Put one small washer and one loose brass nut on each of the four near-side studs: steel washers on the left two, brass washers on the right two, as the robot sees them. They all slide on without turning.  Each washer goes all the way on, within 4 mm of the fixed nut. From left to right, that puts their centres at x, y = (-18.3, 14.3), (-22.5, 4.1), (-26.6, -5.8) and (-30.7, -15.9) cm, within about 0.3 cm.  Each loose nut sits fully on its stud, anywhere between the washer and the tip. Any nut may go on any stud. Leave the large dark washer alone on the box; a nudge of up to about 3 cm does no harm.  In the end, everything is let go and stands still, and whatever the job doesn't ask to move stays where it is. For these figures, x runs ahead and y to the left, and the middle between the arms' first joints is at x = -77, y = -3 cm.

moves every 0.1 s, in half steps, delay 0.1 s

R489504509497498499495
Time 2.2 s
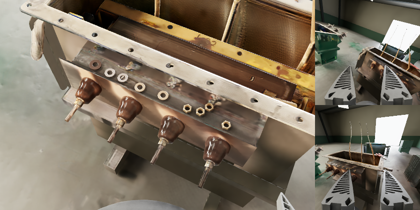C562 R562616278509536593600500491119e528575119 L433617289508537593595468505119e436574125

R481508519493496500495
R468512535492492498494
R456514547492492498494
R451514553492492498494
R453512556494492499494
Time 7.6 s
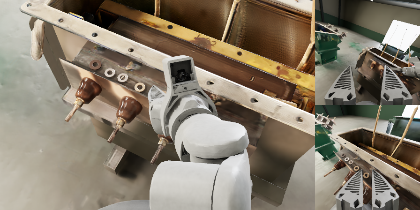C562 R507651343485570569597499522033e511605207 L433617289508537593595468505119e436574125

R494512499
R494510499
R496512498
R496510498
R493506497
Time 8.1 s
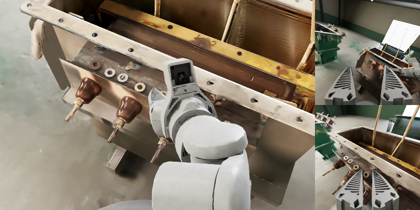C562 R507653344484571569597499523033e511605206 L433617289508537593595468505119e436574125

R493504497498500501495
R495504496498500501495
R496504498500500500494e507504500
R498504497500500500494
R500504496497500499494
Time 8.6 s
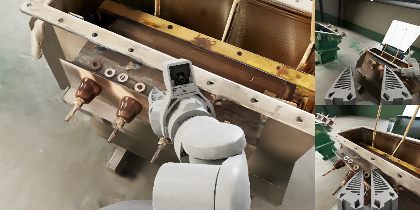C562 R506654344484570569597500523022e511605206 L433617289508537593595468505119e436574125

R501502497497500499494
R499502498500500500494
R499502498500500500494
R499502498500500500494
R497502499500500500495
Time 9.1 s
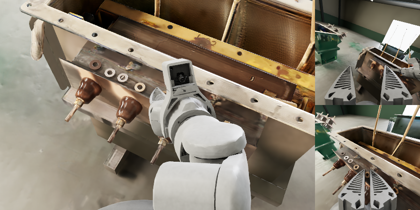C562 R507654344484571569597500523016e512605207 L433617289508537593595468505119e436574125

R497502499500500500495
R499502498500500500507
hold
hold
hold
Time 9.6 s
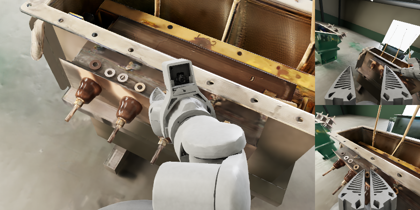C562 R507654344484571569597500523016e512606206 L433617289508537593595468505119e436574125

R497492499
R497484499
R500478488502492492500
R503472479507486481500
R512480471510482475500
R515492464508478471500
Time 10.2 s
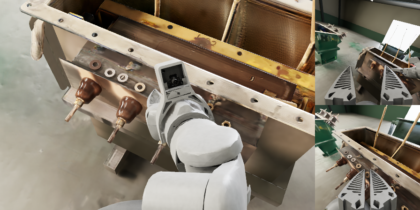C562 R506649339485570570594489531016e518609204 L433617289508537593595468505119e436574125

R519498462507478470500
R520498464509478470500e547522458
R517500463509478470500e537516450
R503502460508476471500
R510502463509476470500
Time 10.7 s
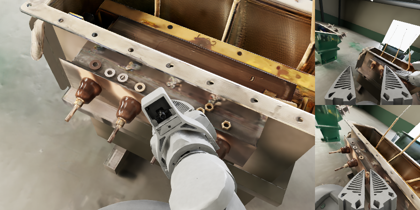C562 R509649329490569572580463547016e532615193 L433617289508537593595468505119e436574125

R515500464511476469500e542510447
R514502463509476470500e532504442
R504508457508474471500
R505508459507476470500
R510506460507476470500e549498450
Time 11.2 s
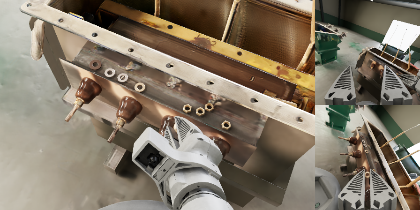C562 R513650320493565575556440557016e544617181 L433617289508537593595468505119e436574125

R512506464509474470500e550494449
R510510460508474471500
R516508461508476469500
R511506462509476470500
R511508462509476470500
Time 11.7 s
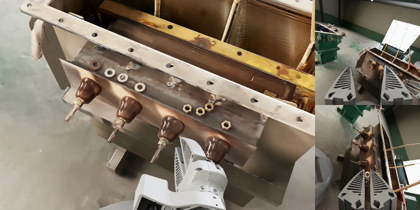C562 R516652311494562578528426561016e557615172 L433617289508537593595468505119e436574125

R513510461508474469500
R511512462508474469500
R511512462509474470500
R511514462508476471500
R513514461507476470500
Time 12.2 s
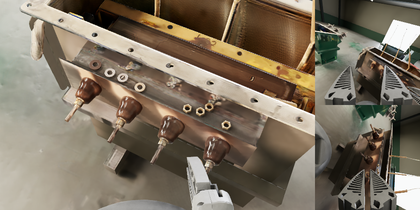C562 R521655301494557582491418556016e575607163 L433617289508537593595468505119e436574125

R511516462508474471500
R511518462508474471500
R511522462507474470500
R510524467506478472500
R505518478503484482500
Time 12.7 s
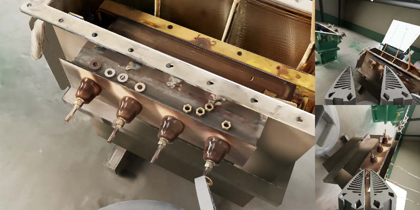C562 R525659294491553585462420546016e587599159 L433617289508537593595468505119e436574125

R501518483503486486500
R499516487505486485500e509488492
R499520487503488486500
R501514490502490489500
R500510493502492492500
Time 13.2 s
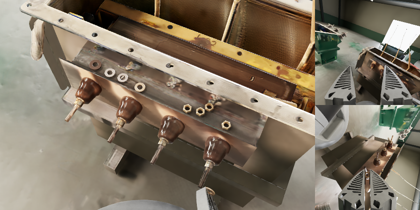C562 R527663291490551585448424539016e591595158 L433617289508537593595468505119e436574125

R497506495501494494500
R493506497501492494500
R492510498502490489500
R494512499503488486500
R496510500502492492500
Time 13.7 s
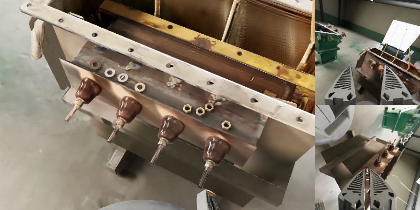C562 R527665290488550586439428534016e592594158 L433617289508537593595468505119e436574125

R496504500
R493500500
R493498500
R493498500
R493498500
R493498500
R496500500
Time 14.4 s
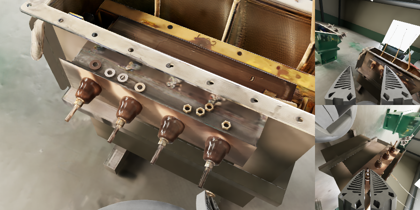C562 R527666290488550586437430532016e592594159 L433617289508537593595468505119e436574125

hold
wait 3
R493508504
R487516506
R492510505
R493508507
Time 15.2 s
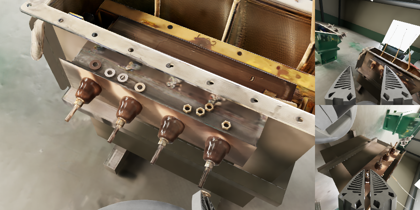C562 R525668290487550585437430532016e591596159 L433617289508537593595468505119e436574125

R493510507
R493510507
R494508506
R494506506
R495506508
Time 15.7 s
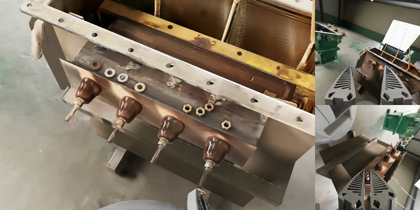C562 R523670292487550585437430532016e588598160 L433617289508537593595468505119e436574125

R499504506
R499502503
hold
R502502503
R503502505
R502502503
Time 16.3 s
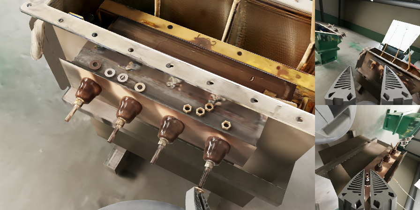C562 R523670293487550586437430532016e587599160 L433617289508537593595468505119e436574125

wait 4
R504502502
R503504505
R504502507
R505500508
R506498510
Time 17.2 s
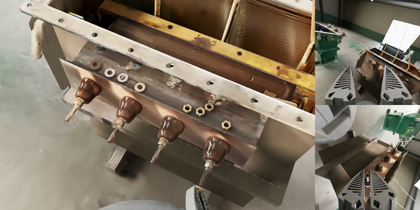C562 R523671294487550585437430532016e587599161 L433617289508537593595468505119e436574125

R506498510
R507500507
R505500504
R504500502
R504498502
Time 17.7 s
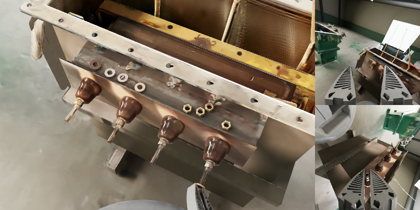C562 R524671295487550586437430532016e587599162 L433617289508537593595468505119e436574125

R504498502
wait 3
R503500508
R507500515
R510500520
R510500520
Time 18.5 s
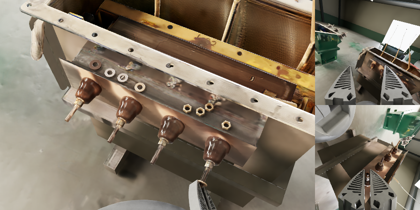C562 R525671297487550585437429532016e588600163 L433617289508537593595468505119e436574125

R508500521
R509500518
R507500515
R505500511
R505500511
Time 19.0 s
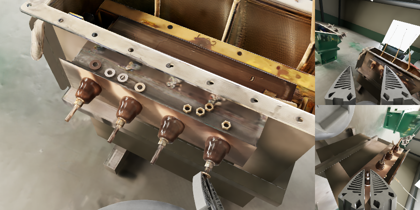C562 R527671301487550585437430532016e588600165 L433617289508537593595468505119e436574125

R505500511
R505500508
R505500508
R505500508
R503500505
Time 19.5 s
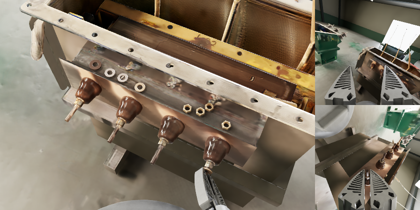C562 R528671304487550586437430532016e589600167 L433617289508537593595468505119e436574125

hold
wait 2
R500500500500500500514
R500500500500500500513
R500500500500500500507
hold
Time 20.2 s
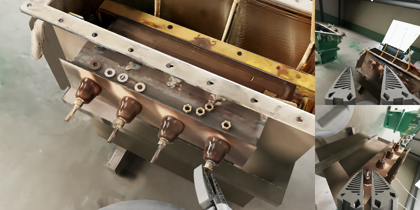C562 R528671304487550586437430532028e589600167 L433617289508537593595468505119e436574125

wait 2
R506492494
R512482485
R515476476
R519476471
R507474477495508510500
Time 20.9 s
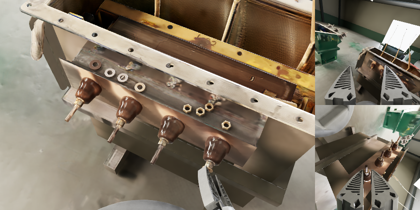C562 R531666301487550586436429531028e592598165 L433617289508537593595468505119e436574125

R493470485491512520500
R477468501491516527500
R470472509491518530500
R466474517490520533500
R466474524490520533500
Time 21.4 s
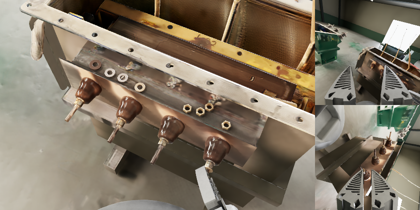C562 R525660301486555583459421545028e589599165 L433617289508537593595468505119e436574125

R465474527491520534500
R468474528493520533500
R468478528493522533500
R469480529493522533500e433538510
R470480531493522533500
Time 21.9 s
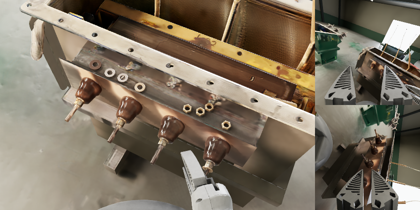C562 R517656306485557581488418555028e578607167 L433617289508537593595468505119e436574125

R469486529490522533500
R470486531490522533500
R473484532492522531500
R474488533492524531500
R474490533492524531500
